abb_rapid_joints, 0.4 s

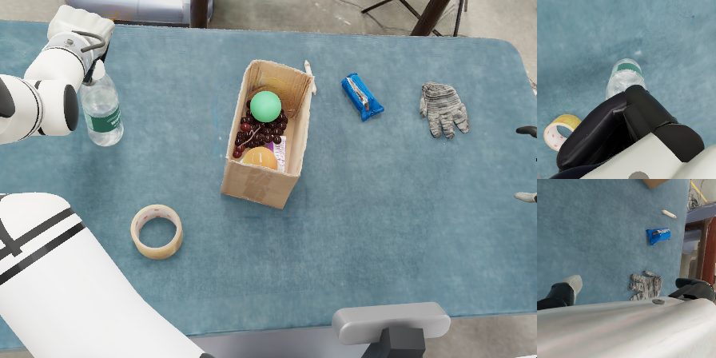R joints 7 -69 3 -84 -90 89 -4, 358 -376 219, 51 41 -76, 78 15 61, 105, tips -7 72 139, -18 162 146, -16 82 75, -38 83 72, -49 78 67. L joints -69 -52 6 -85 34 25 22, 525 349 224, 0 -1 -100, 95 -32 0, 31, tips 3 89 118, 29 116 146, 25 75 72, 42 70 77, 58 68 66. Camera 9 204 880, 43 -17 -89, -7 -99 15
T_ROB_R: MoveAbsJ [6.6,-69.4,3.2,-83.6,-89.9,88.8,-4.3], vmax, fine, tool0;
T_ROB_R: g_MoveTo 105.0;
T_ROB_R: Set_thumb [-7.1,72.3,139.2];
T_ROB_R: Set_index [-18.2,162.4,145.7];
T_ROB_R: Set_middle [-15.6,81.9,74.6];
T_ROB_R: Set_ring [-37.6,82.9,72.0];
T_ROB_R: Set_little [-48.6,78.0,66.8];
T_ROB_L: MoveAbsJ [-69.0,-52.0,5.5,-84.9,33.8,24.7,22.1], vmax, fine, tool0;
T_ROB_L: g_MoveTo 30.8;
T_ROB_L: Set_thumb [3.0,88.6,118.5];
T_ROB_L: Set_index [28.5,116.0,146.4];
T_ROB_L: Set_middle [25.1,74.7,71.9];
T_ROB_L: Set_ring [41.6,69.6,76.8];
T_ROB_L: Set_little [57.5,68.0,66.0];

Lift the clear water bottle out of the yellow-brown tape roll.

T_ROB_L: MoveAbsJ [-68.1,-54.2,5.8,-83.4,33.9,25.8,22.3], vmax, fine, tool0;
T_ROB_L: g_MoveTo 0.0;
T_ROB_L: Set_thumb [3.1,88.5,118.7];
T_ROB_L: Set_index [28.5,116.0,146.3];
